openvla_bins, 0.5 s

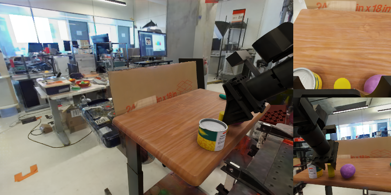R 235 63 403, -51 46 73, 71 -25 66, 48. Camera 240, -1 -94 -33

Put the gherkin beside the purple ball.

165 100 136 121 133 123 165
